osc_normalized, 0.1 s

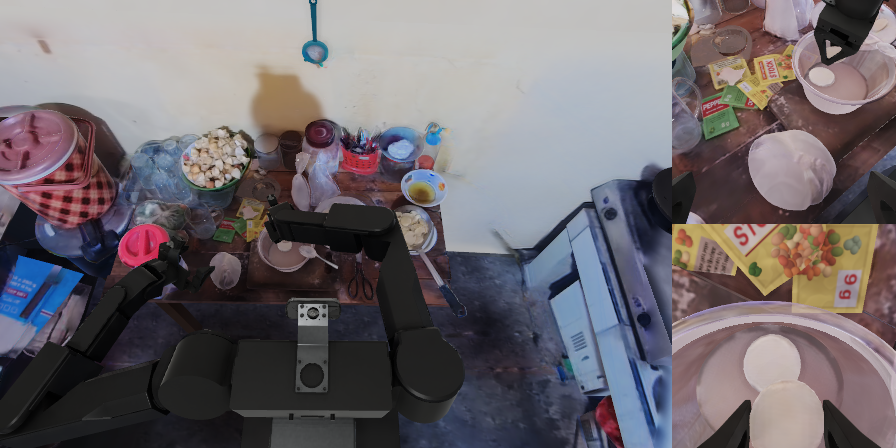R 488 116 99, 15 3 -99, 43 -90 4, 40. L 341 331 228, 66 -49 -57, -59 -80 0, 99. Camera -131 -30 1219, 51 -1 -86, 1 -100 1

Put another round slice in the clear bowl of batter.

[-0.007, -0.001, -0.058, 0.006, 0.009, 0.017, 0.25, 0.000, 0.000, 0.000, 0.000, 0.000, 0.000, -0.98]
